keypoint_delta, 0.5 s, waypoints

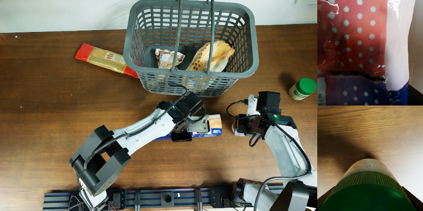R 314 829 231, 1 96 28, 100 1 -9, 66. L 87 838 224, 27 96 6, 10 3 -99, 73. Camera 894, -1 93 36, 100 1 0

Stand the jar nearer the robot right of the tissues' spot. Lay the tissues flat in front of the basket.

R498516497543503487461501495 L502527493493497528502505448
